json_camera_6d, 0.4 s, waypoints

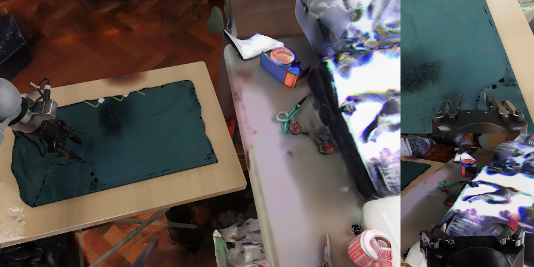R 554 100 774, -41 -29 87, 85 -47 24, 88. L -342 52 1001, 34 43 84, 3 89 -46, 41. Camera 940, 0 -54 -84
{"right": {"position": [0.554, 0.100, 0.774], "rotation": [-0.341, -0.833, -0.436, 0.846, -0.475, 0.244], "gripper": 0.088}, "left": {"position": [-0.342, 0.052, 1.001], "rotation": [0.940, -0.179, -0.289, 0.027, 0.887, -0.461], "gripper": 0.041}}

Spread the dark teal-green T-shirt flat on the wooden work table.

{"right": {"position": [0.554, 0.100, 0.774], "rotation": [-0.341, -0.833, -0.436, 0.846, -0.475, 0.244], "gripper": 0.088}, "left": {"position": [-0.347, 0.073, 0.997], "rotation": [0.940, -0.175, -0.294, 0.011, 0.874, -0.485], "gripper": 0.042}}
